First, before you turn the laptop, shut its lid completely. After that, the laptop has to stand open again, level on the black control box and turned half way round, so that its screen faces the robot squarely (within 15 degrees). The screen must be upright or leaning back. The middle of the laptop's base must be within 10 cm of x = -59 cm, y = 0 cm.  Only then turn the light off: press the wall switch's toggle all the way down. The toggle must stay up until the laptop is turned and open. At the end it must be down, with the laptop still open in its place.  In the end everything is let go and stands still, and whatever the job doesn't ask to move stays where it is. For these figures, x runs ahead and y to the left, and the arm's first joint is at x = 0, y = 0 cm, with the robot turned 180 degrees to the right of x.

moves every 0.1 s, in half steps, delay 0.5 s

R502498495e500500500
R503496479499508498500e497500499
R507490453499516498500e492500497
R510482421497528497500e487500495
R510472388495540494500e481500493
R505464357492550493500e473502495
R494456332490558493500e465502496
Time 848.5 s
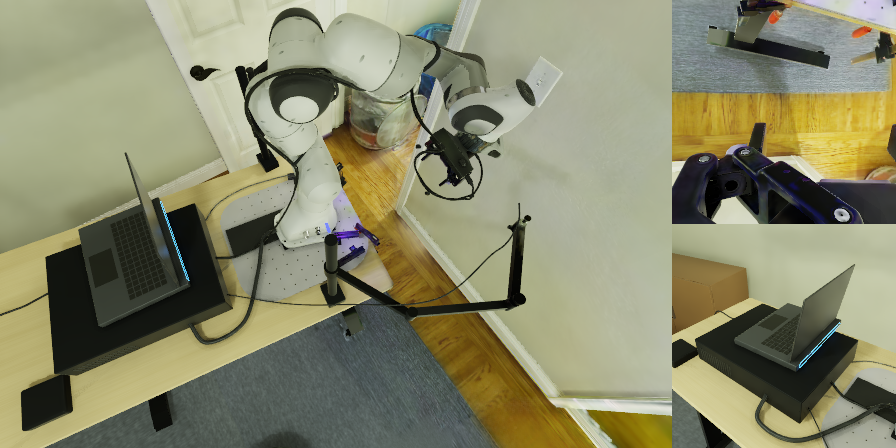C564 R575715398465594505448476582084e487608386

R476448311488568492500e459502497
R450442294489576494500e454504501
R422438281487582495500e448504506
R390434273487588495500e447504513
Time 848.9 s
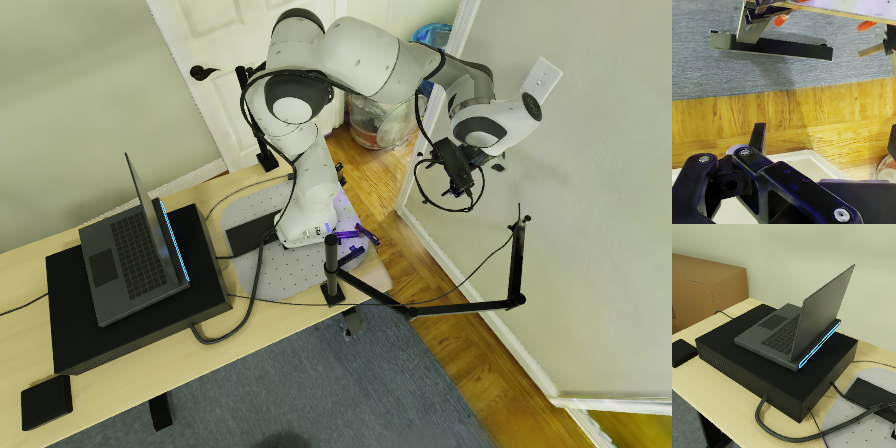C564 R577714387468594509459478589084e486608385

R357430273485594496500e444506521
R322428282486600498500e445506529
R365446357491572500500e461504525
R342446370491574500500e463506530
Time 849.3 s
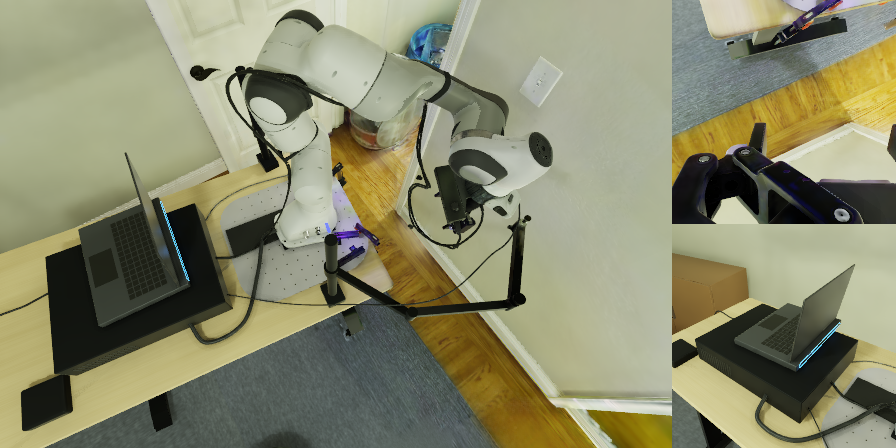C564 R574708357476596514491483598084e482609385

R309446374488584503500e466506537
R250440365486598504500e468506550
R303452409491574504500e474506540
R280448431492578501500e475508547
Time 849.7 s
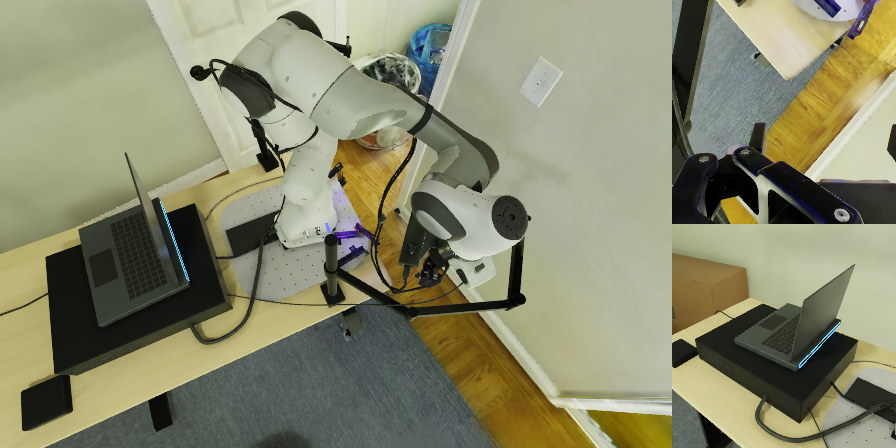C564 R553699321487598517537489592084e475609388

R256444455491588504500e480508553
R204440472490602507500e487510563
R277454492493576503500e490508551
R268454522495578502500e494508555
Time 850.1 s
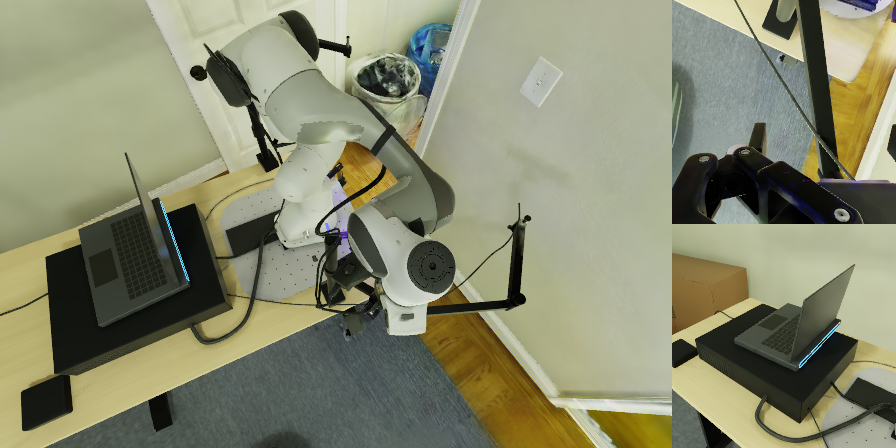C564 R524692299494599515572494570084e471610393

R260454552495586504500e502510558
R224450584494598507500e514510564
R297462575495572504500e512508550
R304460600495572504500e515510552
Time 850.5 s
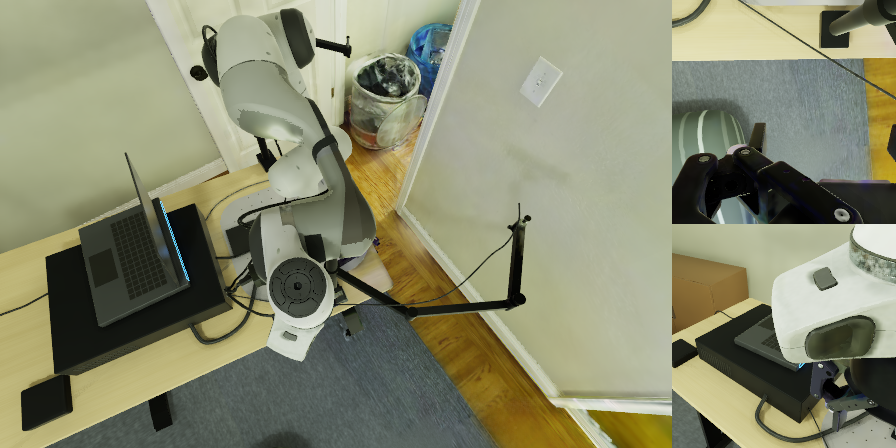C564 R485686290499599511595497532084e468611400

R311462625498576505500e521510552
R295462657498586505500e530510552
R300462683498588505500e536510554
R325464694497584503500e539512552
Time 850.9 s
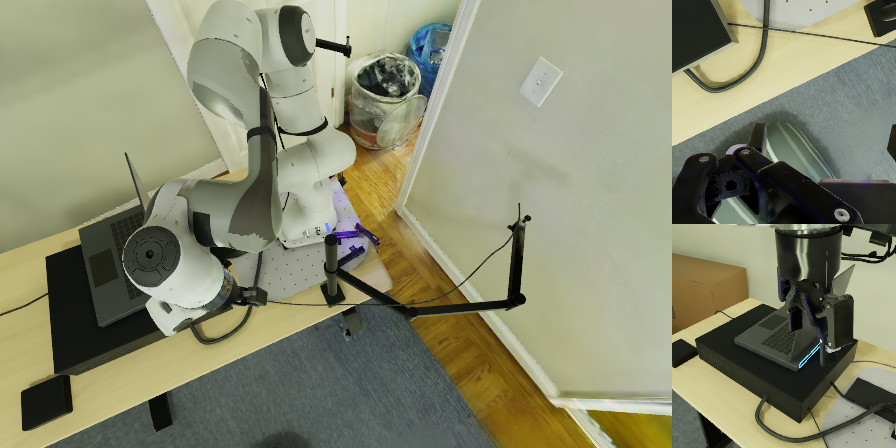C564 R446680296502600506599499489084e468612409

R360468689499576503500e539510546
R391472675499568503500e536510536
R418476654501560502500e535508528
R441482630503550501500e529506520
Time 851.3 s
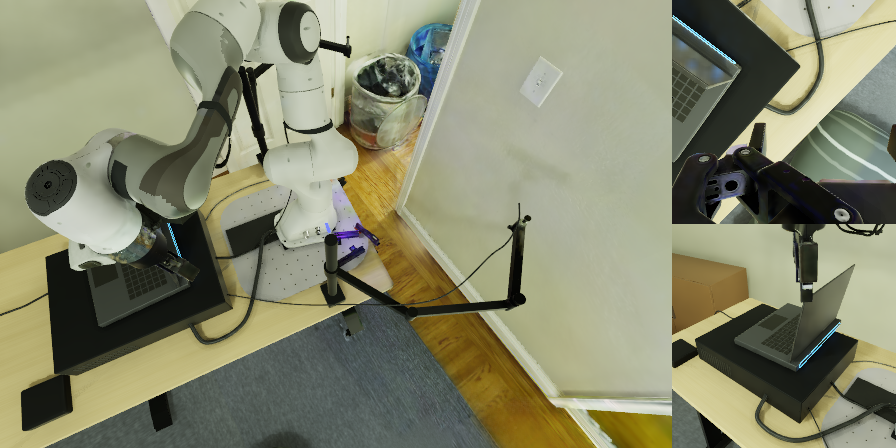C564 R414675315502600503587500451084e472614417

R460486601503538501500e521504512
R478490567504526500500e514502507
R491492537504516500500e506500504
R499494518504508500500
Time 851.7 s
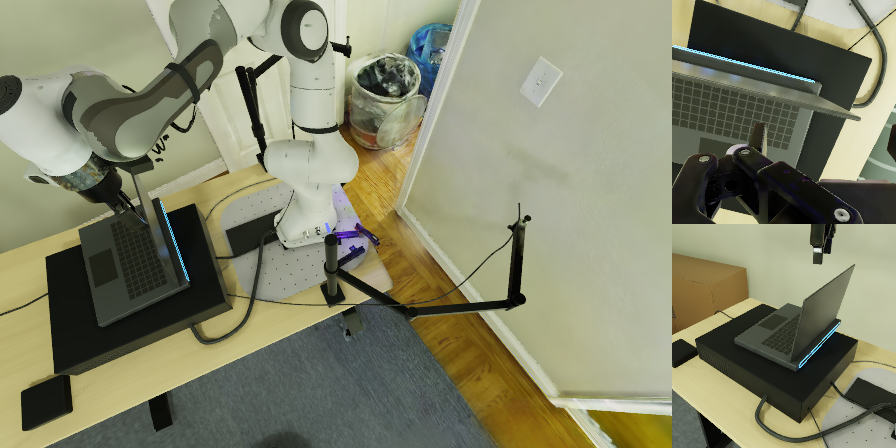C564 R391671344501600499562499422084e478615424

R502494510504506500500
R501496508504504500500
R501496508
R501496508
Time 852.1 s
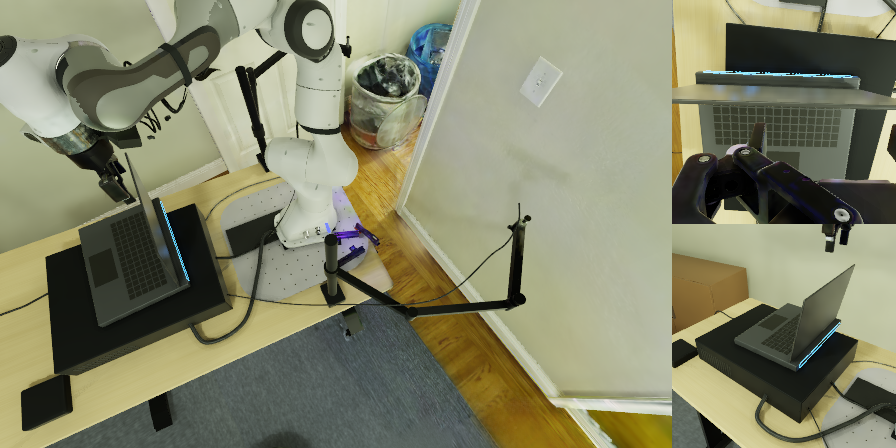C564 R384669359500600498547498412084e482616427

R502494505
R503494503
R502496499
hold
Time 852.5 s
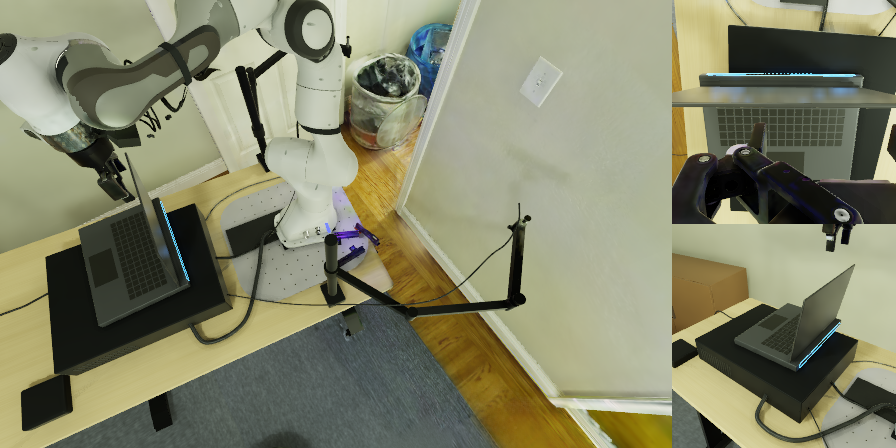C564 R384669360500600498545498411084e482616427

hold
hold
hold
hold
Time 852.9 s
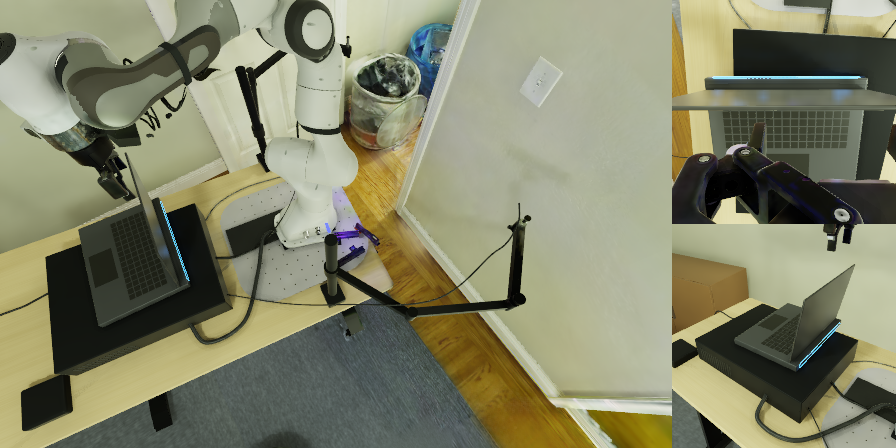C564 R384669361500600500544500410084e482616427

R513526500499494498500
R526554499499488498500
R537576499499484498500
R542592496497480499500
R543598494494476501500
R541598493492476501500
R529602491491472500500
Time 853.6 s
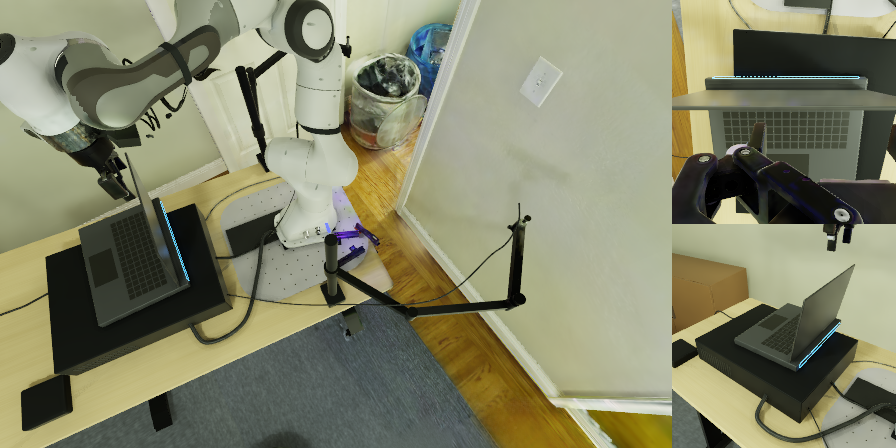C564 R384669361500600500544500410084e482616427

R516606493490468498500
R506592493490472498500
R476570480490466498500
R448548467490458498500
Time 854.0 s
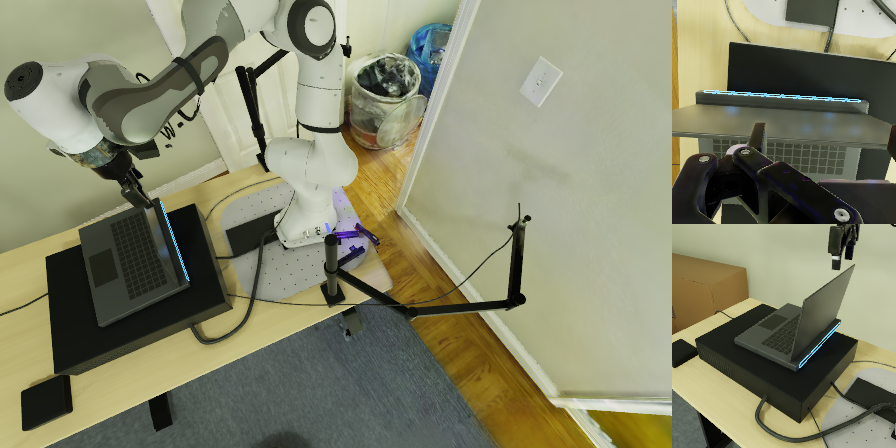C564 R390680361503600503551501414084e483618431

R447530469493464499500
R428512467495464498500
R414498466497462497500
R417492467497466497500
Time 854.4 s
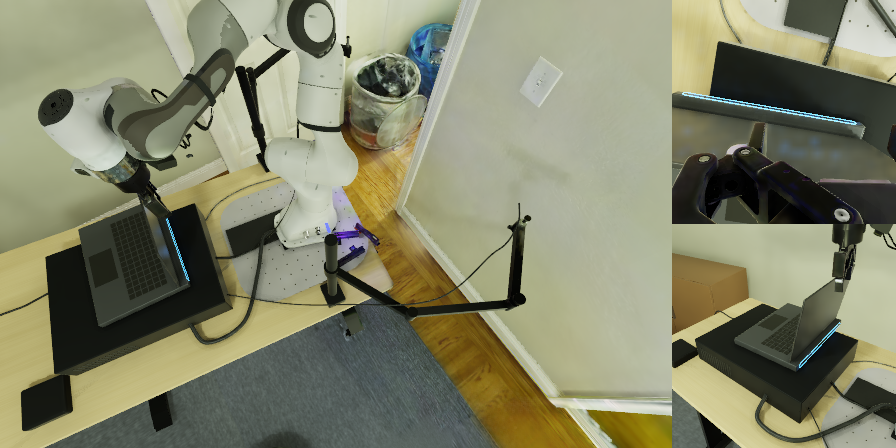C564 R393693360504600502561499421084e482620434

R408492463497462497500
R405496460496456495500
R424496469497466497500
R420502468497464497500
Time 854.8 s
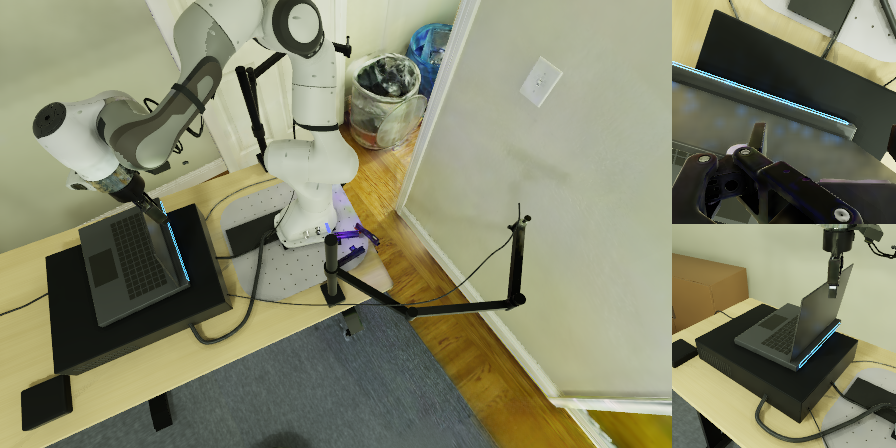C564 R387698357507600500574495433084e475619431

R413506467496458495500
R427504474495466498500
R422506474495464498500
R418510474495458498500
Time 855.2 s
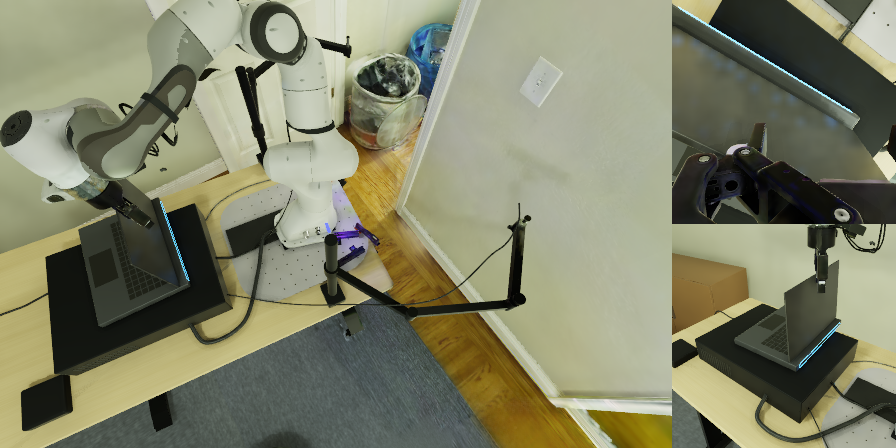C564 R376698352509600500585492448084e466617422

R433508478495466498500
R429518479494464496500
R423528480491458495500
R433528482490464493500
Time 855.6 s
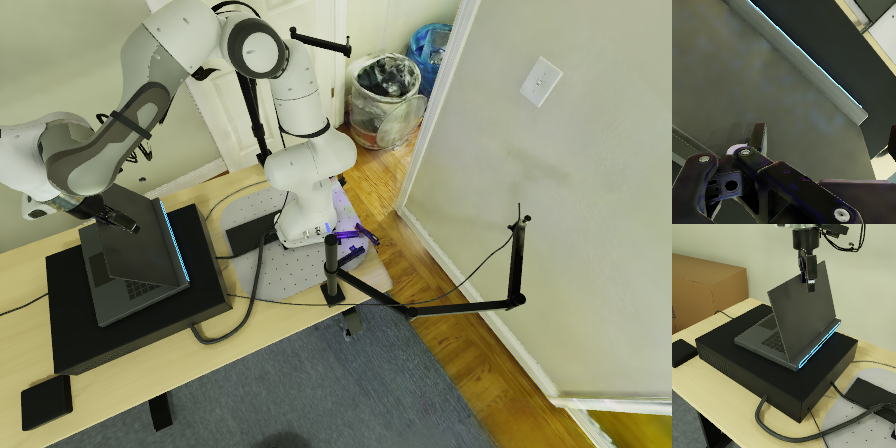C564 R367701349512599502593489465084e458616412

R428542478488462492500
R424552477487460491500
R434544481488466492500
R434552481490464492500
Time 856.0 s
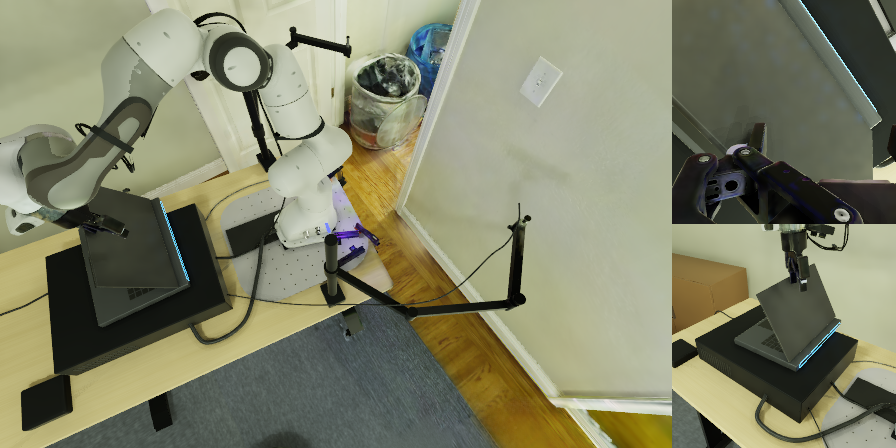C564 R358703346512599506598489481084e449619406

R432558485490460492500
R440548488490464493500
R440556488490462493500
R440562490490460493500
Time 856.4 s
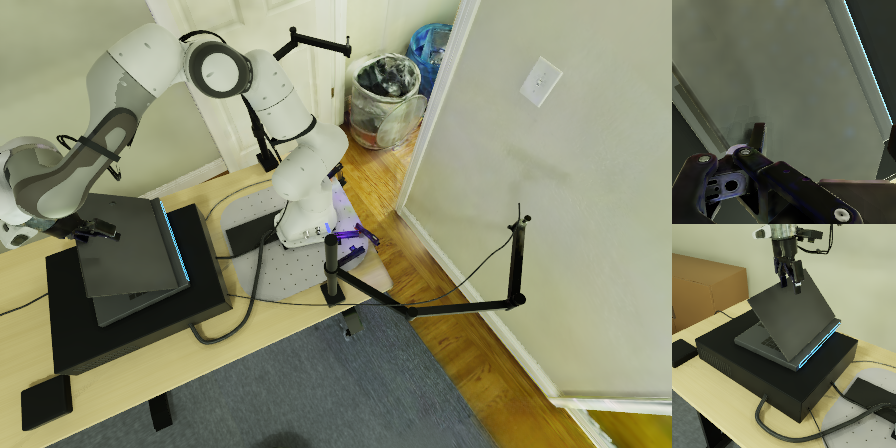C564 R350710344514599508599486500084e438627407

R446552492490464493500
R450562492491468495500
R450568492491470495500
R453568493492474497500
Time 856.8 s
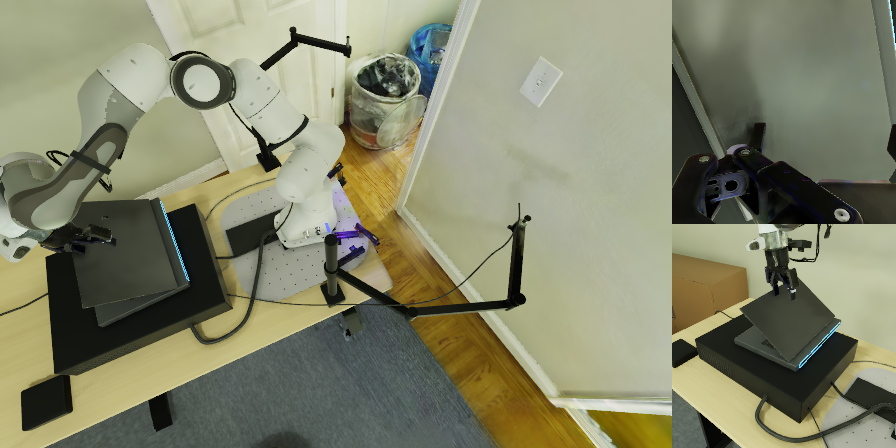C564 R343719342517598509597482517084e428636405

R457564493492480497500
R459554492493486499500
R464534494492490501500
R466526493492494501500
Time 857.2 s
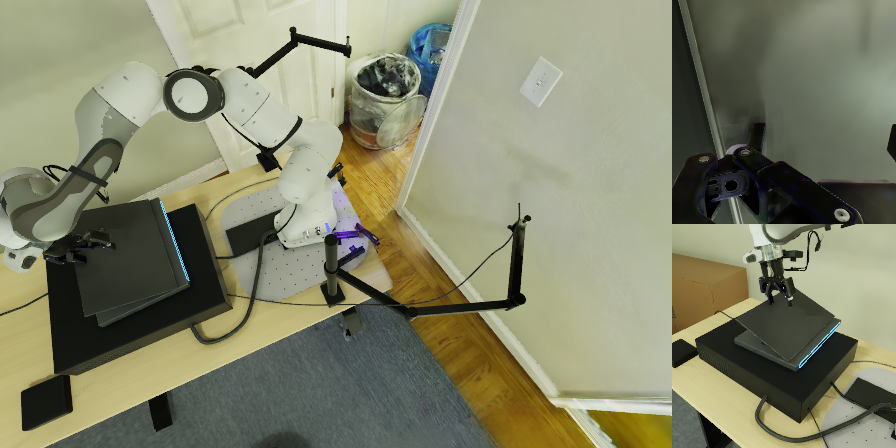C564 R338729341518598511592479534084e421644403

R467518495493496503500
R468514497493496503500
R471512498494496505500
R472512497492496506500
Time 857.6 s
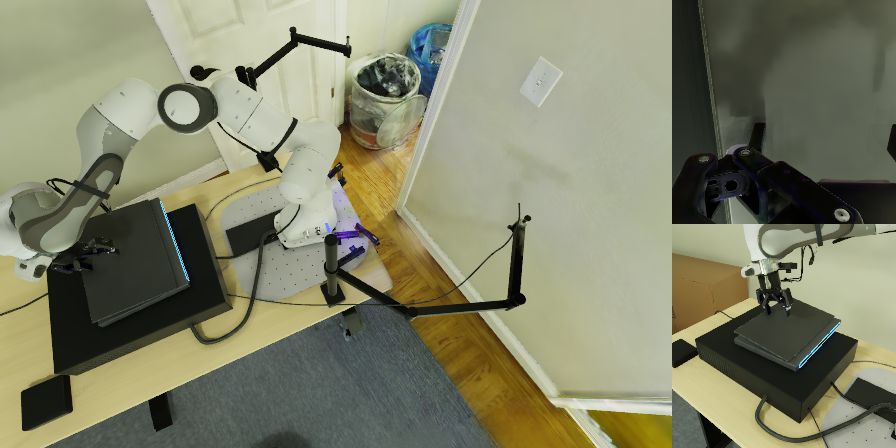C564 R335740340520597512588476542084e416652402

R472510497492496506500
R472512497492496506500
R473518499492496506500
R475522498492496506500
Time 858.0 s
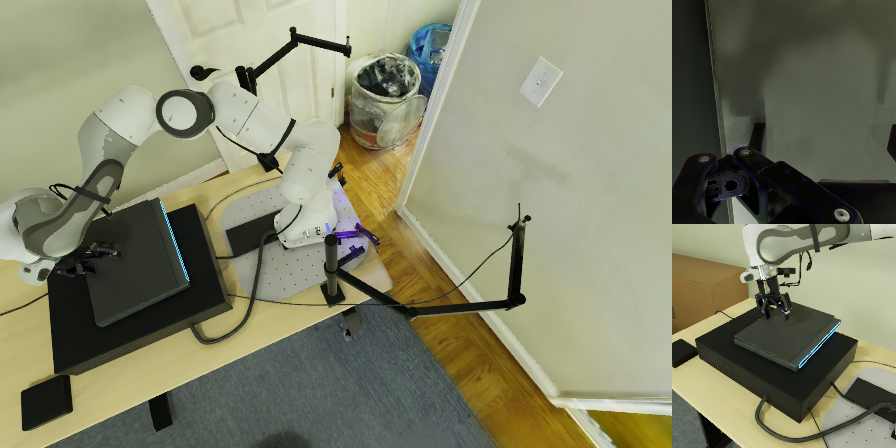C564 R334744340521597512587475542084e414655401

R475520498492498506500
R475520498492498506500
R475520498492498506500
R477520497493498503500
R477520497493498503500
R477520497493498503500
R478520499493498503500
R478520499493498503500
R478520499493498503500
